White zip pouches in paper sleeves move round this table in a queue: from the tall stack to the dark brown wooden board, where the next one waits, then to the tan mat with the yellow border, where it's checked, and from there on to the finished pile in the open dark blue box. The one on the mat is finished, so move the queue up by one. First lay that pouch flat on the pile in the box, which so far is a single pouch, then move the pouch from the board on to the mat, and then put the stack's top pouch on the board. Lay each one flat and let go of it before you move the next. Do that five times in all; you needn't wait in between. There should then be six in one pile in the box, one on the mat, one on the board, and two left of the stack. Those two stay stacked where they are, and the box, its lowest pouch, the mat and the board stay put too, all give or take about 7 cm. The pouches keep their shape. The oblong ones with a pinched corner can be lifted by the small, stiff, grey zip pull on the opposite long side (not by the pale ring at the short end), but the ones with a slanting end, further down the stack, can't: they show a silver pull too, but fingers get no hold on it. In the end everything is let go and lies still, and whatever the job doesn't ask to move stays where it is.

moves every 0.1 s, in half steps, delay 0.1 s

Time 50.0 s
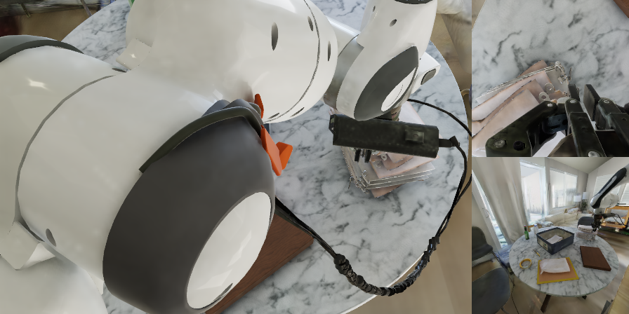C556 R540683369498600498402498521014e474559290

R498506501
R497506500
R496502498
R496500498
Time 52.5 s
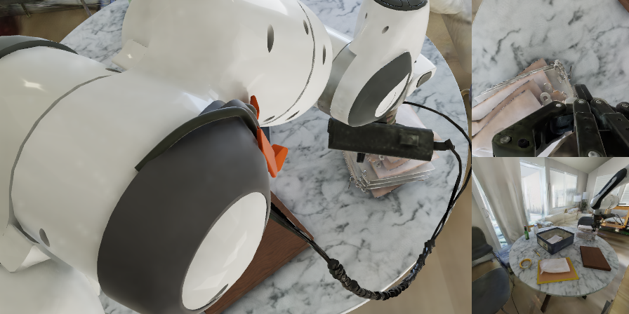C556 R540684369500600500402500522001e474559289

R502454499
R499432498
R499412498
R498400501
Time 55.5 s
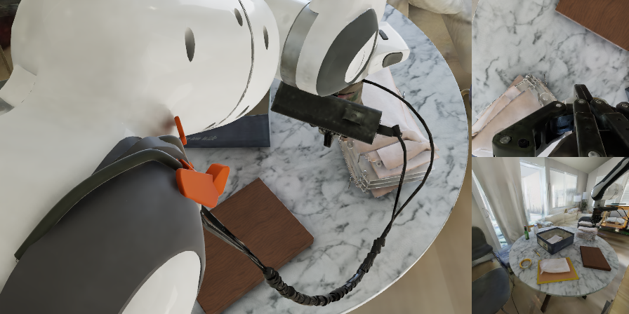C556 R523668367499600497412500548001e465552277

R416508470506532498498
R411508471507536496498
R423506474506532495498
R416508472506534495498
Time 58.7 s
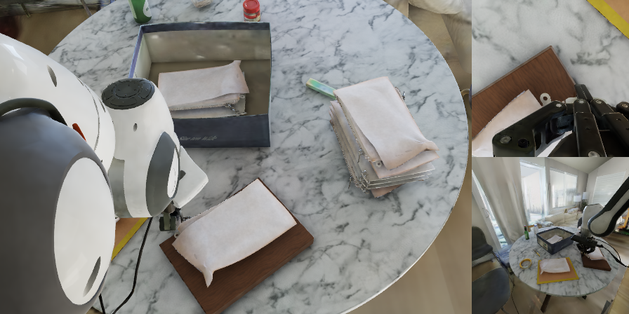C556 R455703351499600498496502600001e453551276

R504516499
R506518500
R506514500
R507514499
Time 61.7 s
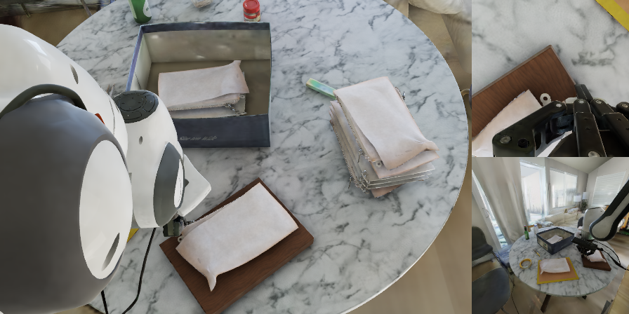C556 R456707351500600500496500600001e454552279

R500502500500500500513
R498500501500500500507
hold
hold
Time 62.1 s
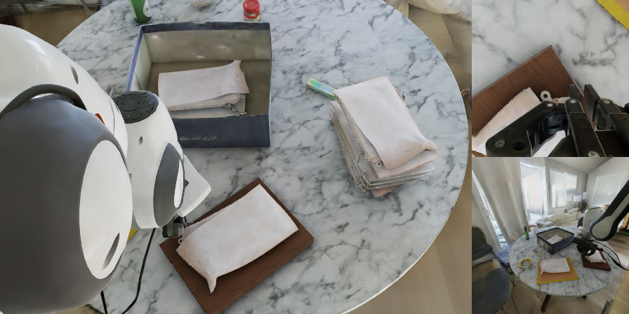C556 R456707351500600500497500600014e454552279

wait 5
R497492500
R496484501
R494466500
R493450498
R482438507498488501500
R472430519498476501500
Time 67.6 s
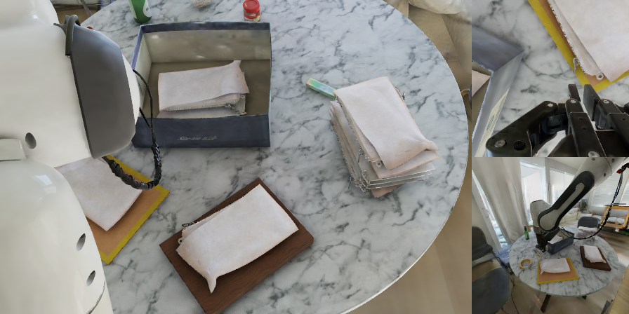C556 R404696405506600502407507465014e446570311

hold
R497496500
R499496498
R500496497
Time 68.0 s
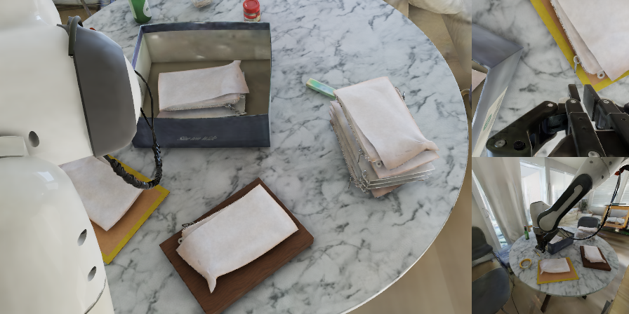C556 R404697406506600502407506464014e446571312

R502498496
R502498496
R502498496
R502498496
R502498496
R502498496
R502498496
R502498496
R502498496
R502498496
R502498496
R502498496
R502510496
R503520497500498500500
R503542497
R501558502
R498556504
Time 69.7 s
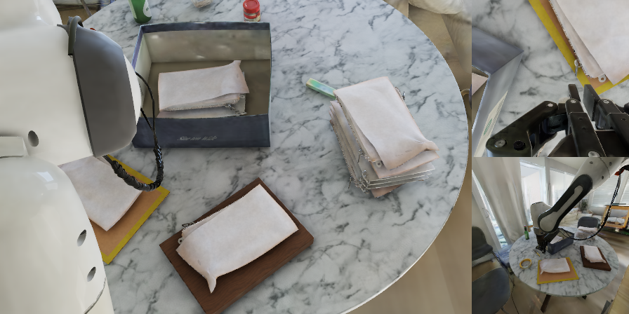C556 R404699405506600501407506465014e446572312

R497558508
R495552512
R495546512
R495542512
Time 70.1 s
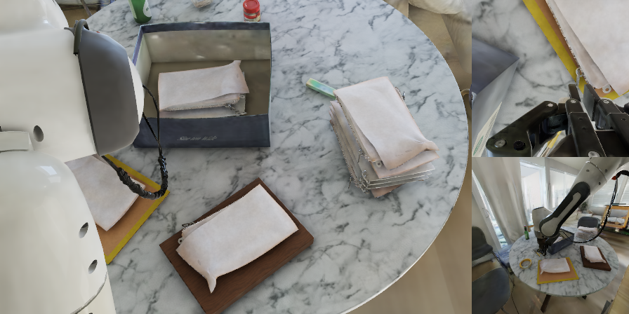C556 R405705404505600500407505465014e446574315

R495538515
R495530515
R495528515
R495528515
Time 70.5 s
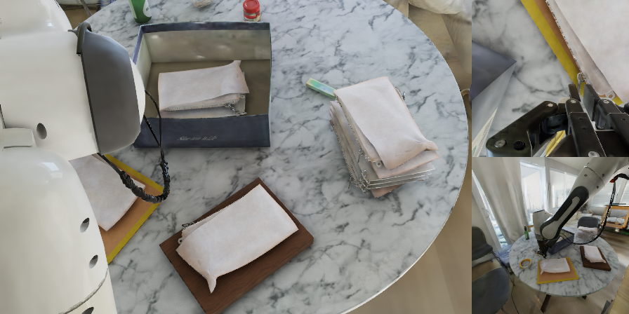C556 R405709403505600500407505464014e446576316

R495528515
R495530515
R493530517
R493526517
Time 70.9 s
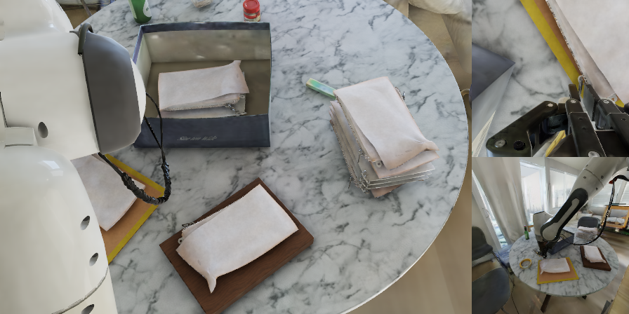C556 R405710403505600500407505464014e446576317

R493522517
R493518517
R493518517
R495516515
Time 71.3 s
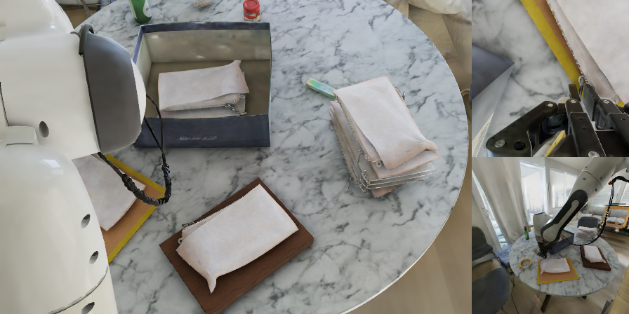C556 R405712404505600501407506464014e445577317

R496514511
R498506510
R500500506
R498496501
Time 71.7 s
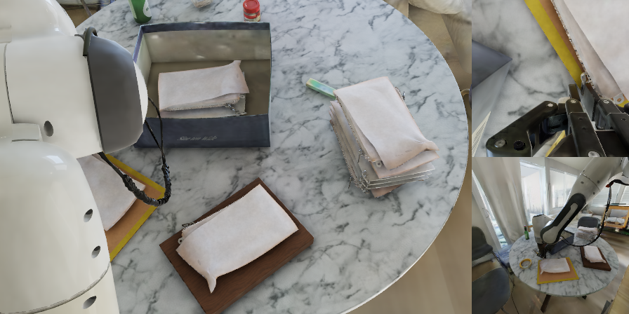C556 R404714405506600502407506464014e445579319

R499496498
R500496497
R500496497
R502496499
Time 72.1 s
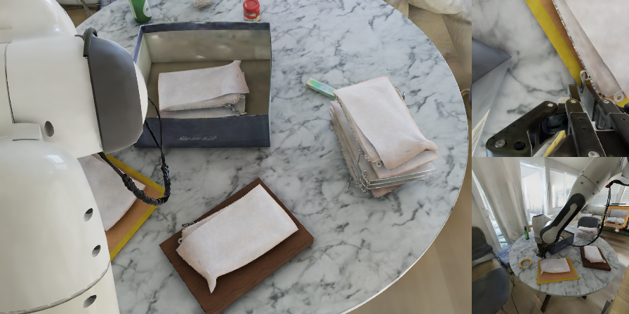C556 R404714406506600502407506464014e445579319

R502496499
R503496497
R502496496
R502496496
R502496496
R502496496
R502496496
R502498496
R502498496
R502500496
R502500496
R502500496
R502500496499500498486
R502500496499500498486
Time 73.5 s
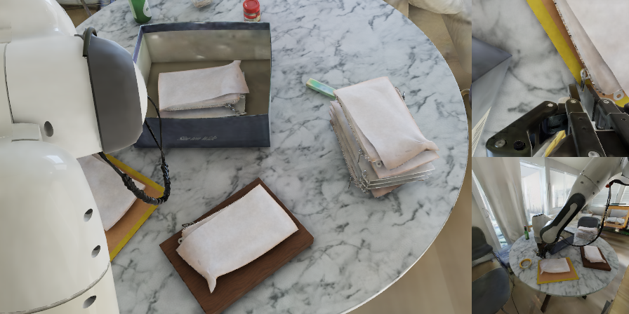C556 R404713406506600503407506464012e445579319

R502500496499500498489
hold
hold
hold
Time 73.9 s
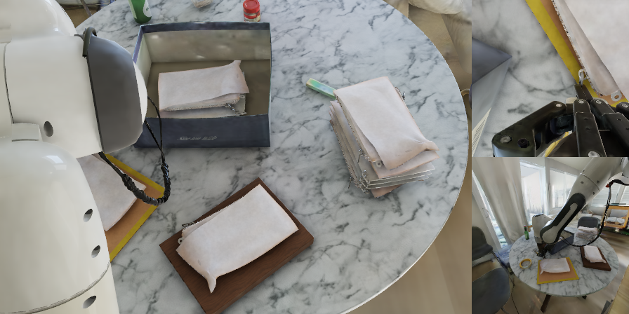C556 R404714406506600502407506464001e445579319

hold
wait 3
R500490500
R500478500
R498454501
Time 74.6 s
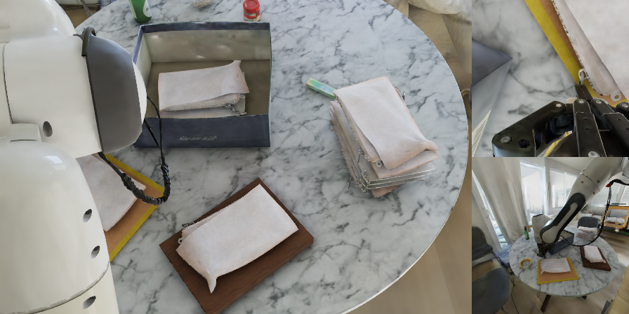C556 R404713405507600502407507464001e445578318

R498434501
R496416498
R496406495
R496432493
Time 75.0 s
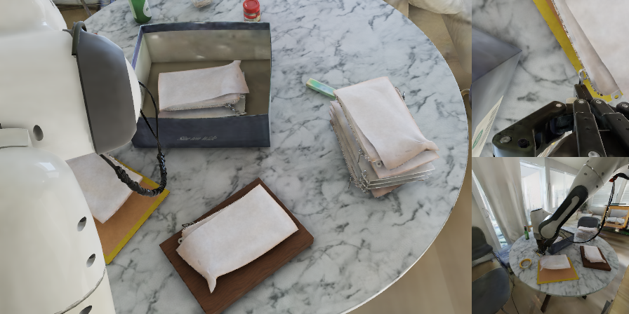C556 R404704406509600503407509464001e445575315

R499460493497498505498
R499488493497496505498
R498502494497496508498
R497506497497496508499
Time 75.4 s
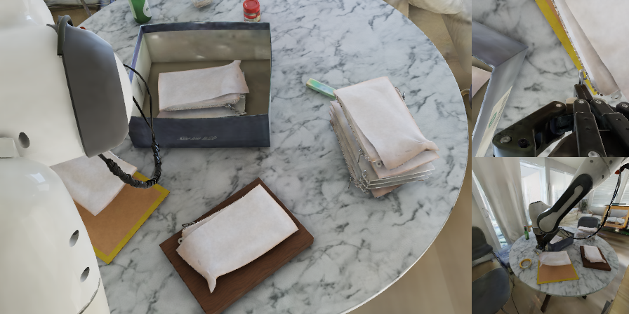C556 R405697406510599503407510465001e445571312

R496504498498498507499
R495502504500498506499
R495502504
R493502504
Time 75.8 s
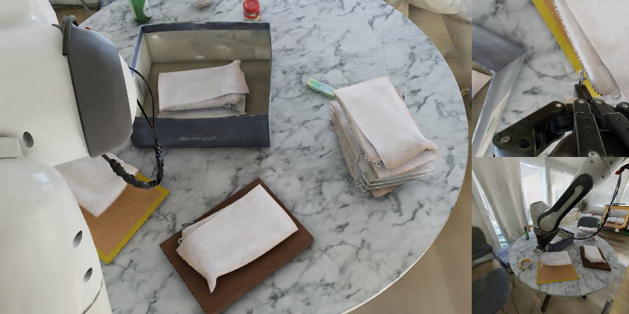C556 R405697405508600502407508464001e446571312

R494502505
R495502504
R497504503
R498504501
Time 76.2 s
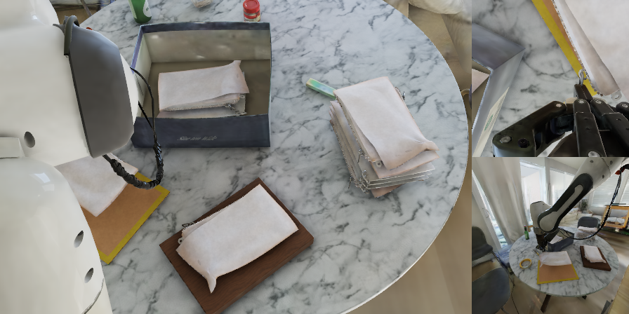C556 R404697405507600502407507464001e446571312

hold
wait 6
R500484503
R500468503500498500499
R501436504500496500499
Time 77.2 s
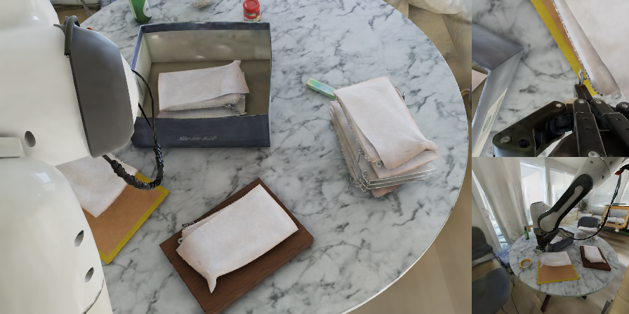C556 R404697405506600502407507463001e446571311

R504408505500492500499
R524380519499482498499
R543364534497474497499
R559388550496470495499
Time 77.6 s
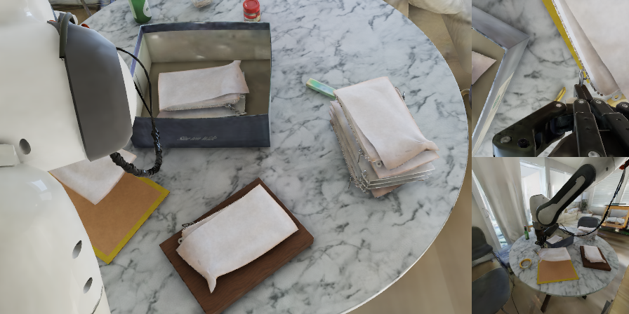C556 R405687408505600504409506459001e447568309

R564418559495468497499
R562448563495468497499
R542472546494476500499
R540486553494476500499
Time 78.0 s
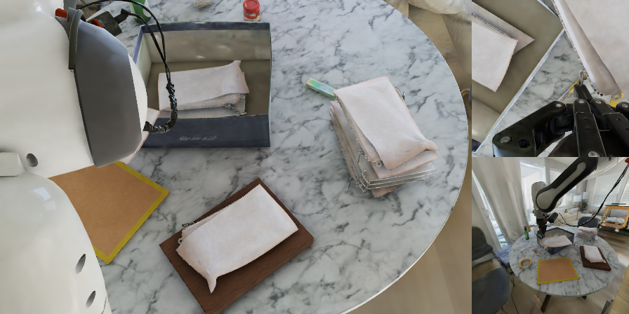C556 R414674417506600506416508446001e450567307

R541494560494474500499
R550496570494470500499
R541496560494478500499
R546498563496476498499
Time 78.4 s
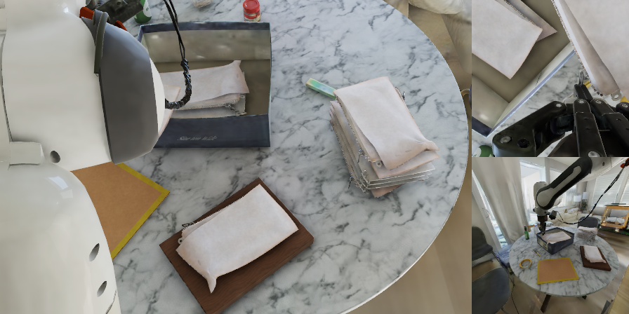C556 R421672425505600506424508436001e452570311

R550500568496474498499
R557500575496472495499
R549500563496478495499
R552508566496476495499
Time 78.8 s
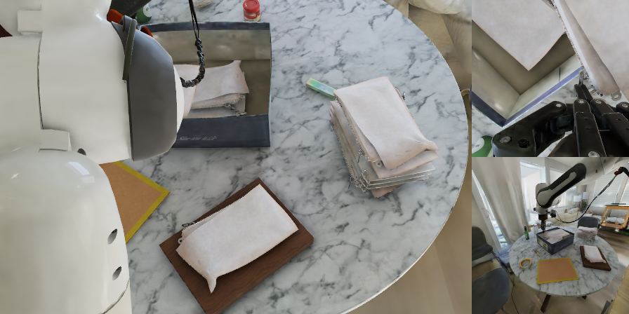C556 R428672433503600506432507427001e455576316

R556516571496474495499
R562520578498472494499
R552518563498478494499
R549534560498480494499
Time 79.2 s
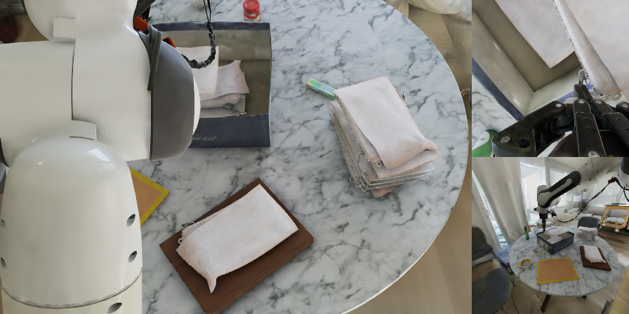C556 R435674442502600507442507419001e457583322

R547548557498480494499
R551560562498478494499
R542548549498484494499
R533562538498488494499
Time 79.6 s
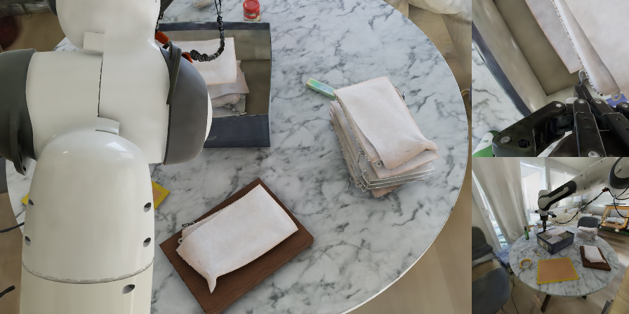C556 R441680450501600507450507414001e458592328

R522568526498492494499
R516566518496494493499
R512562516499496493499
R509554516501498492499
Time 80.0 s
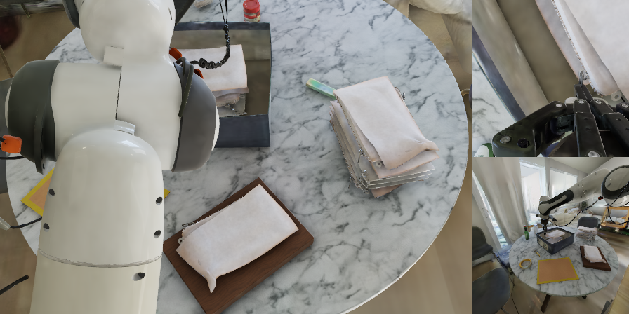C556 R444690452500600505453505412001e459600331

R507546515502498493499
R507532515503498492499
R509526513503498492499
R510522512502498490499
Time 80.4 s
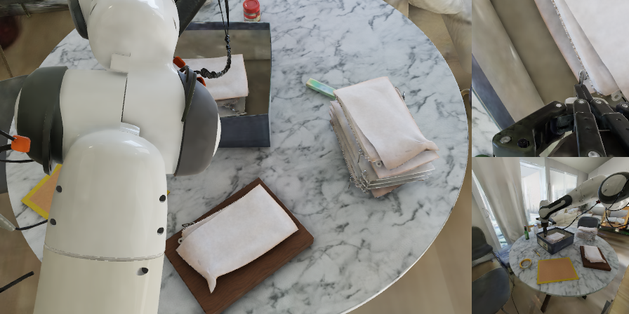C556 R444697453500600505454505412001e459604333

R509522511501498492499
R509516511501498492499
R508518512502498493499
R508518512503498492499
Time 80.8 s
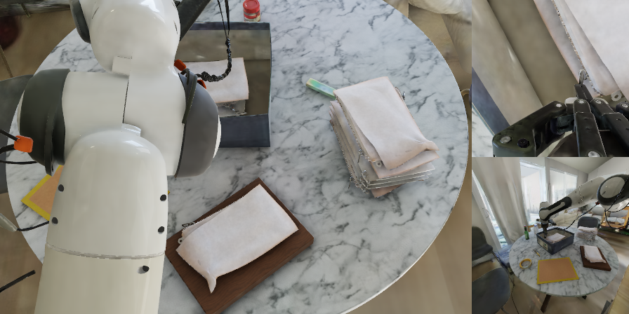C556 R444700453500600505454504412001e459606333

R509514511503498492499
R509514511501498492499
R509512508501498492499
R508508509501498492499
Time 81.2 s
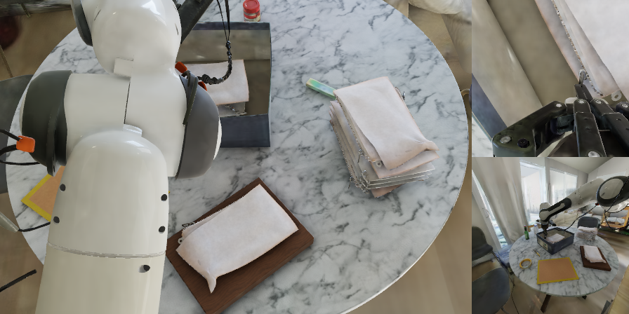C556 R444702453500600505454505412001e459607333

R508506509501498492499
R508504509501498492499
R509504508501498492499
R509504508501498492499
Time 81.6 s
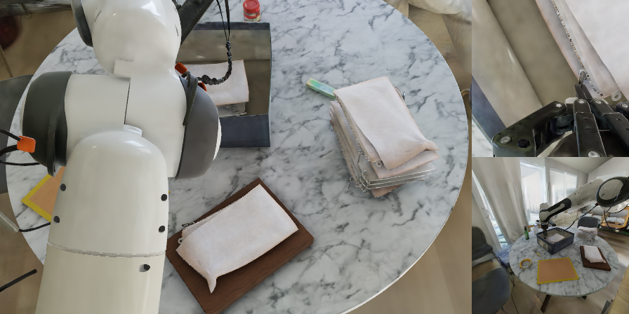C556 R444702453500600506454505412001e459607334

R507504505502498493499
R504502502
hold
hold
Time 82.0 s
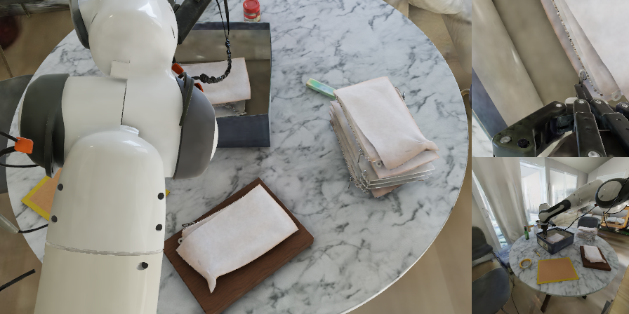C556 R444703454503600506455507411001e458608334

hold
hold
hold
hold
R500500500500502500514
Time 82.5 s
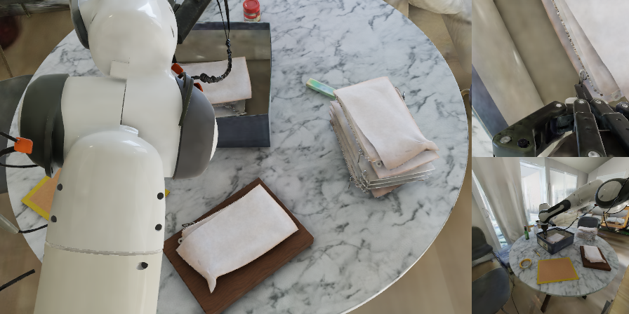C556 R445703454503600506455507411001e458608334

R500500500500502500513
R500500500500502500513
R500500500500502500508
hold
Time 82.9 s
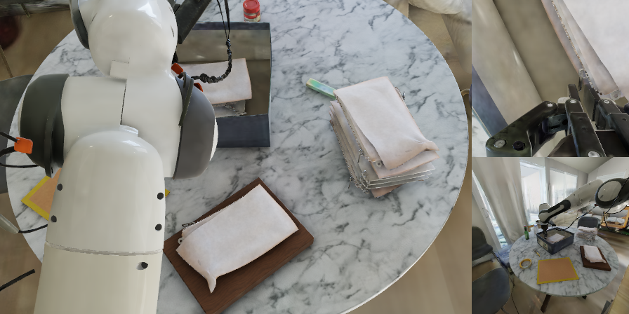C556 R445703454503600506455507411014e458608334

hold
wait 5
R497492500
R496484501
R494466502
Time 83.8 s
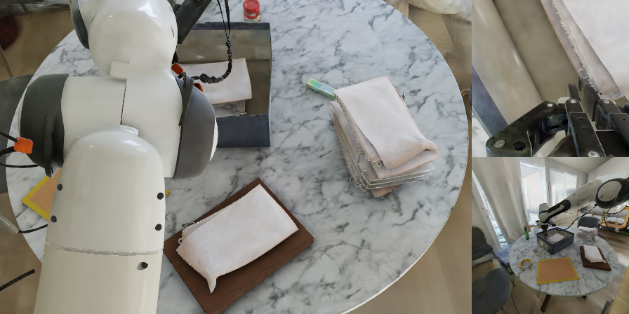C556 R445703454504600506454507411014e458608334

R493448501
R493420495
R495396488
R497378463493496501500
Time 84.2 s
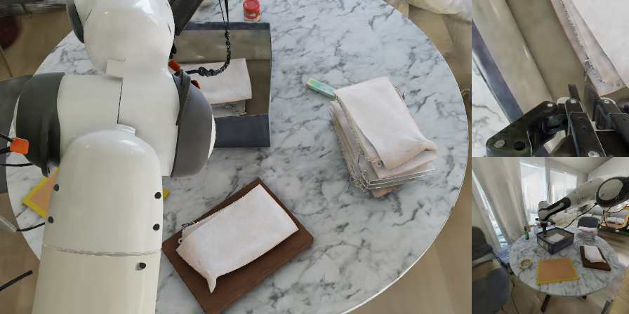C556 R445696456504600509454510412014e457606333

R499368438493492504500
R500398408491488505500
R505430383488484505500
R507458364488484505500
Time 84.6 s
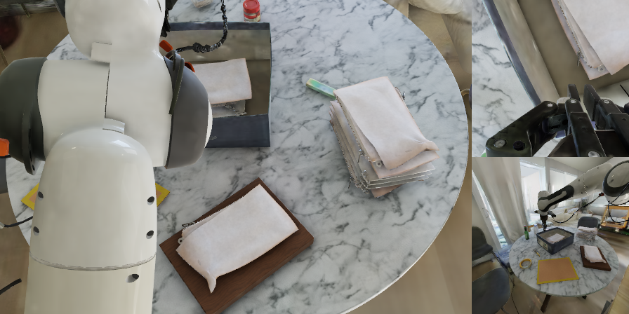C556 R445678453505599509456511411014e458595329

R508482359490482503500
R506496357493482504500
R505504356493480504500
R500502384495484504500
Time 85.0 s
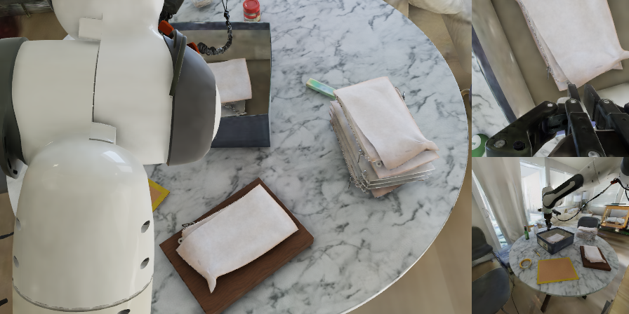C556 R447675439505600506462507408014e462581320

R501502385495486504500
R500502384497484505500
R501506375497482505500
R500502399498486504500
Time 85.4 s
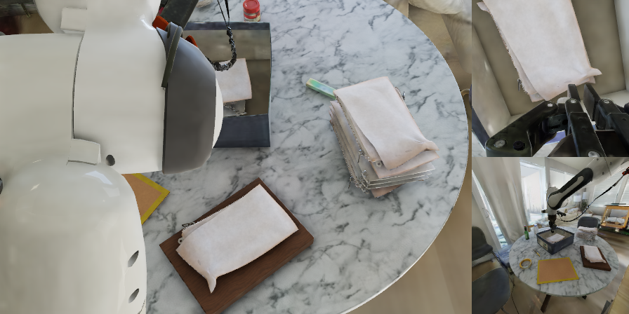C556 R449677427504600504467506406014e463572312

R502500395498486504500
R500500392498486504500
R500502381498484504500
R502498404498486504500
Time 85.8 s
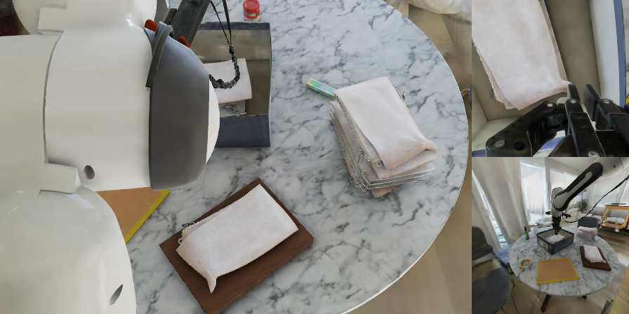C556 R450679415503600503472504404014e463565304

R502498401500486503500
R502498398500484503500
R501502385500484503500
R501498406500486503500
